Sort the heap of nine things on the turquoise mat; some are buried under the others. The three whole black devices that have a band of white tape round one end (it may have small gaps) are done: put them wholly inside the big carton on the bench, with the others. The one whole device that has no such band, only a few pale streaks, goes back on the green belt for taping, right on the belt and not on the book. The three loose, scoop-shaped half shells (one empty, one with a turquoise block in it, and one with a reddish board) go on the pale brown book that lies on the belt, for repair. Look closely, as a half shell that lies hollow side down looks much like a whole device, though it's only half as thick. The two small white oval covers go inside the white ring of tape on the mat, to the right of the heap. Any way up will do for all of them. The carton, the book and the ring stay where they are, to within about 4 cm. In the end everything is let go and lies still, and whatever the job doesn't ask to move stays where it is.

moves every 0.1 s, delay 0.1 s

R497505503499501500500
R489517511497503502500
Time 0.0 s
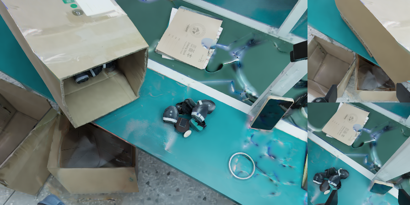C562 R582589325495588547600501509087 L402586314496588547600502506088

R476537521494507503500
R461561531490512505500
R447586537486517505500
R437608537483521505500
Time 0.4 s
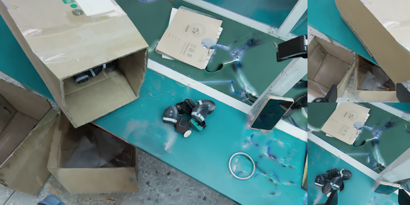C562 R576599331496591542600504502087 L402586314496588547600502506088

R449589528486517504500
R446601522486520503500
R446609514486521502500
R444620506485524500500
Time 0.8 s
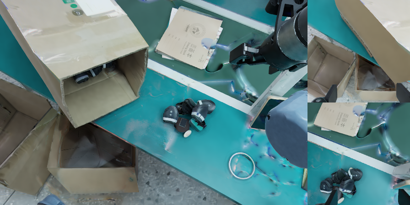C562 R564620338498595532599507487087 L402586314496588547600502506088

R457597501488519500500
R461596494489519498500
R468589489490518497500
R473582487491517497500
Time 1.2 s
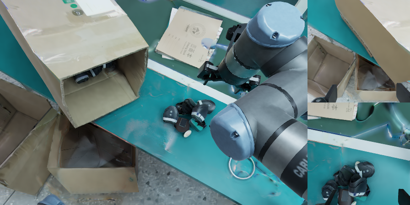C562 R552645339502598522595505469087 L402586314496588547600502506088

R479566487493514497500
R487545490495509498500
R492527494497506499500
R496514497499503499500
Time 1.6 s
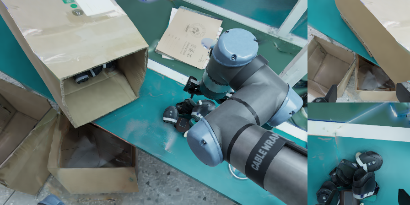C562 R546662336506599515590501457087 L402586314496588547600502506088

R498507498
R499504499
R500502499
hold
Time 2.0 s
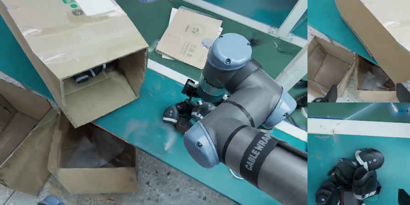C562 R546664336507599514590500456087 L402586314496588547600502506088

hold
hold
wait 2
R500503499499499505485
R500506498499498509485
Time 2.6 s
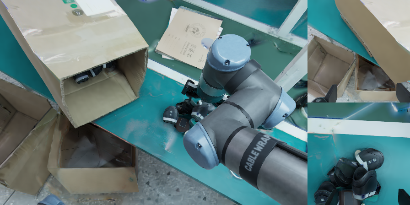C562 R546664335507599514590500456087 L402586314496588547600502506088

R500511496499496516485
R501515495499495521490
R501518494500494525500
R501519493500493527500
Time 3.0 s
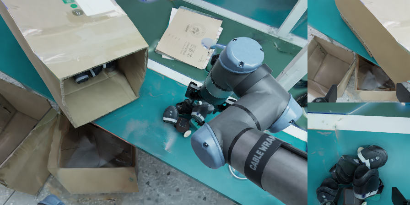C562 R546667334493599514590512459072 L402586314496588547600502506088

R500519494500494524500
R500517495500494521500
R498516497500496515500
R498515499500497510500
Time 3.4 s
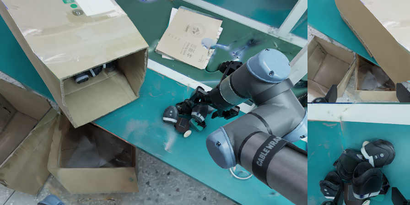C562 R546671333475596513589528463072 L402586314496588547600502506088

R497514500500499506500
R496514501500499503500
R496513501
R496513502
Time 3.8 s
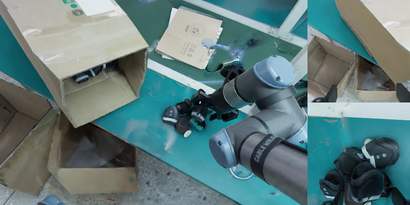C562 R545675333469594513587534465072 L402586314496588547600502506088

R496513502
R495513502
R495512501
R496511501
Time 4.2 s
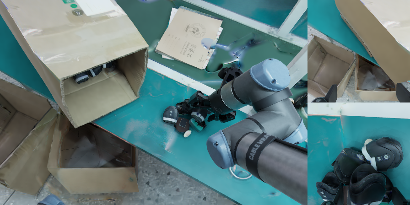C562 R544678334468594513587534465072 L402586314496588547600502506088

R497508501500500500460
R498505501500500500460
R499503501500500500460
hold
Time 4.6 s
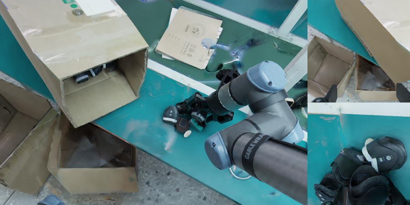C562 R543680334468594513587534465066 L402586314496588547600502506088

R500501500500500500460
R500500500500500500460
R500500500500500500460
R501500499500500500460
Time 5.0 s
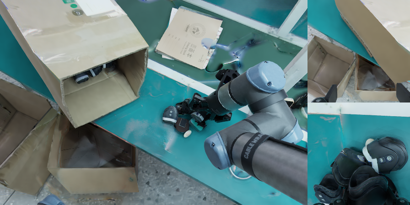C562 R543680334468594513587534465053 L402586314496588547600502506088

R501488499
R501476499
R498462496505498499490
R495450494511495499490
R492453489517492498490
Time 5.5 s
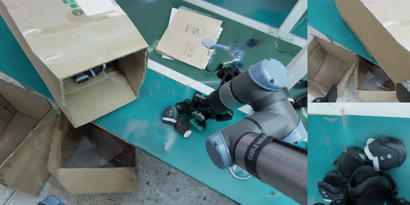C562 R543676334468594514588534466053 L402586314496588547600502506088

R490460485522489497490
R488469482526487496490
R487475481528486496490
R487478480529485496490
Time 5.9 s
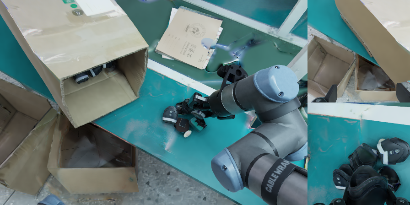C562 R540665330470591529591536481053 L402586314496588547600502506088

R487479480529485497490
R486480480530485497490
R486480480530485497490
R486480480530485496490
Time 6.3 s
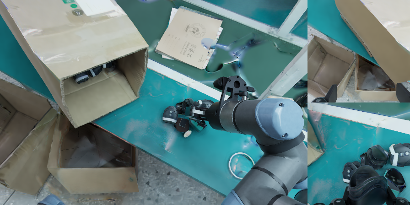C562 R537661325468583546594535502053 L402586314496588547600502506088

R487481480529485496490
R488483483526487497490
R492487488519491498490
R495492493512494499490
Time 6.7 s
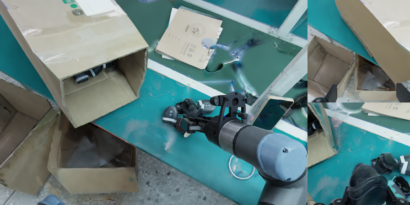C562 R534657321465573559594529519053 L402586314496588547600502506088

R497495496506497500490
R499497498503498500490
R500498499
hold
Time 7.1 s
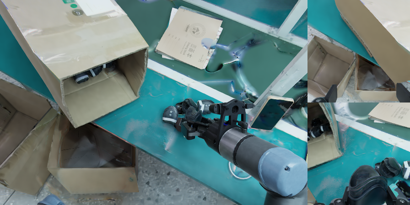C562 R533656320464569563593527524053 L402586314496588547600502506088

hold
hold
hold
hold
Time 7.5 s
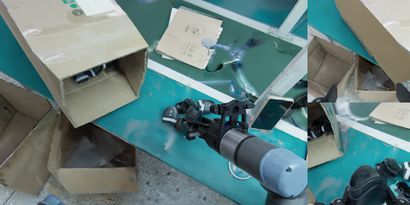C562 R533655320463569563593527525053 L402586314496588547600502506088

hold
R498499501
R491496505
R480490511502499500490
R466485519503499500490
R452481527504498500490
R438481534505497499490
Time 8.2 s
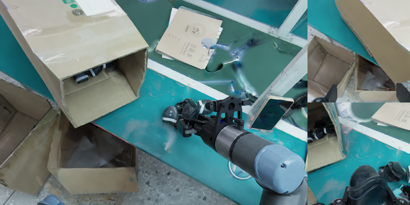C562 R529653322463568563593527526053 L402586314496588547600502506088

R426484541506497499490
R416491547507496499490
R409501551508496499490
R405513554508496499490
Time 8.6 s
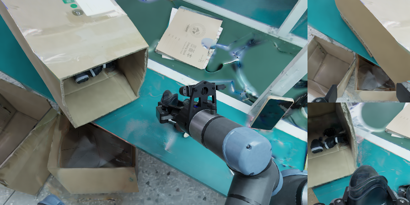C562 R513649331462565565592525529053 L402586314496588547600502506088

R404525554508496499490
R407538553508496499490
R414548550508497499490
R422555545507497499490
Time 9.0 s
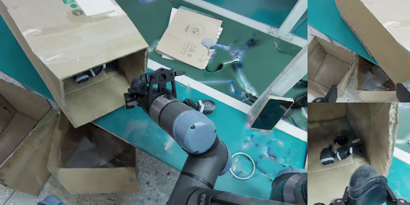C562 R490653345460561568591522534053 L402586314496588547600502506088

R433559540507497499490
R445557533506498499490
R458551526505498499490
R471540518504499499490
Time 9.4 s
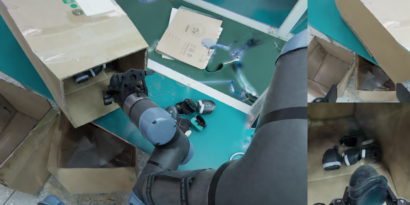C562 R472668356459557571591518538053 L402586314496588547600502506088

R482527512
R490516507
R495508503
R497504501
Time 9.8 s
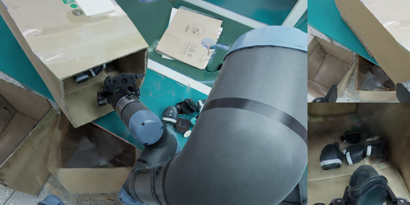C562 R468674359459556572591517539053 L402586314496588547600502506088

R498502500
hold
hold
hold
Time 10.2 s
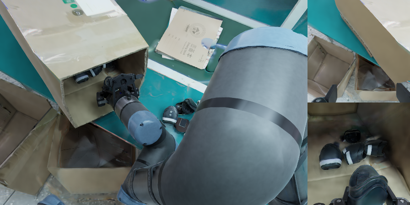C562 R467675359459556572591517539053 L402586314496588547600502506088

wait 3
R498501505
R496502509
R493503513
R492504516
R491505517
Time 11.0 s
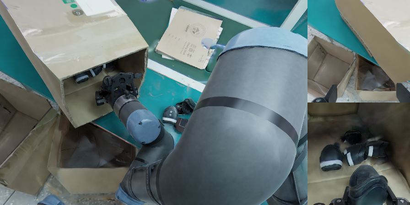C562 R466675361459556572591517539053 L402586314496588547600502506088

R490505518
R490506518
R490506518
R492506516
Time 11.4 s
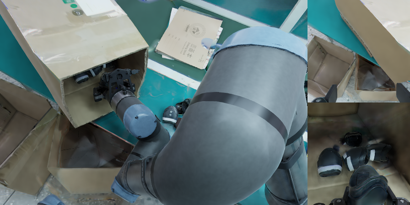C562 R464676365459556572591517539053 L402586314496588547600502506088

R493507513
R495507511
R496507509
R497507508
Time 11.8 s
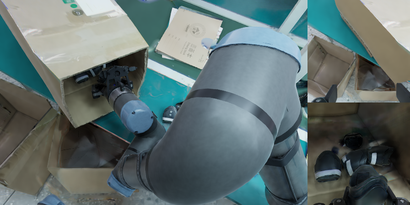C562 R462677368459556572591517539053 L402586314496588547600502506088

R497507507
R498505505499500500516
R499504504499500500516
R500503502500500500516
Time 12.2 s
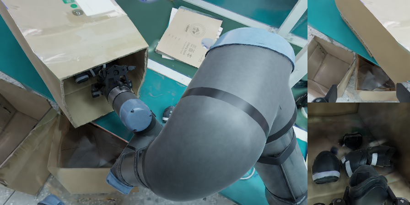C562 R461678369459556572591517539053 L402586314496588547600502506088

R500502502500500500516
R500501501500500500514
hold
R504499496
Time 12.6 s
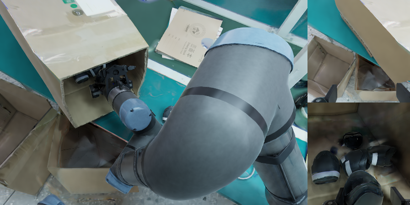C562 R461679370459556572591517539069 L402586314496588547600502506088

R506498491
R509495487
R510491483
R511488482
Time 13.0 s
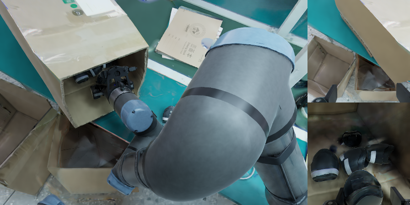C562 R462679368459556572591517539069 L402586314496588547600502506088

R509489484
R516480473
R523471461
R533460450
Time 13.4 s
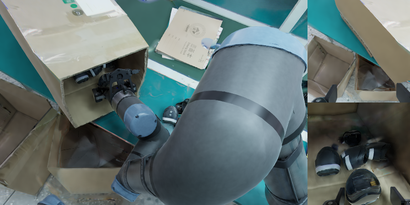C562 R465676364459556572591517539069 L402586314496588547600502506088

R540452442
R553448449500500500508
R544459463500500500508
R552458473500500500508
